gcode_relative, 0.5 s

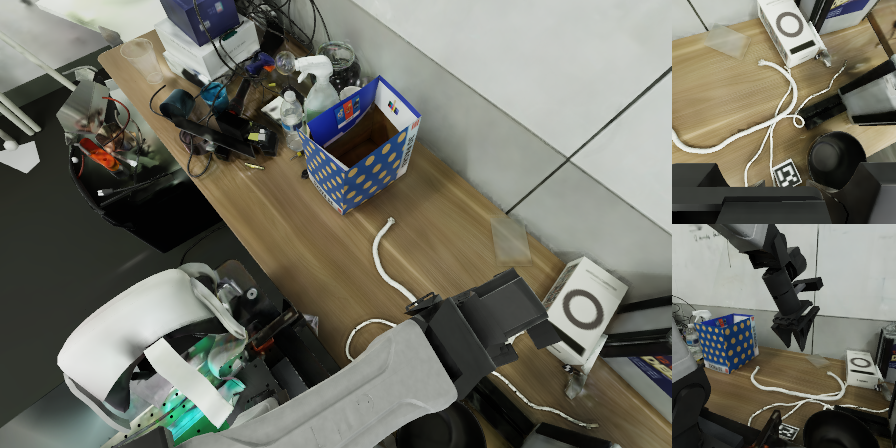R 284 -87 250, 40 -26 -88, -36 -93 11, 50. Camera 136 2 784, 26 32 -91, 77 -63 0

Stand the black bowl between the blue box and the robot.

G91 G1 X-33.1 Y-36.9 Z-66.5 A-0.6 B11.2 C-10.2 S44.5
